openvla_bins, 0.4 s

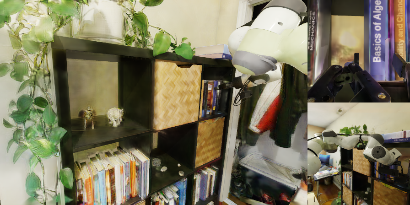R 439 -96 1038, -61 19 77, -77 10 -63, 57. Camera -103, 3 -98 -19

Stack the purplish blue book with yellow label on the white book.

120 128 133 128 128 128 119
